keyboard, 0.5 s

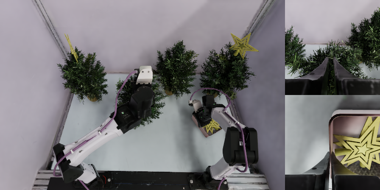R 348 939 388, -10 97 21, 89 0 46, 3. L -13 557 441, -6 4 100, 100 4 6, 9. Camera 980, -1 84 55, 100 1 0

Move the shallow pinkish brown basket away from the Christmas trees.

R> x3 L> x9
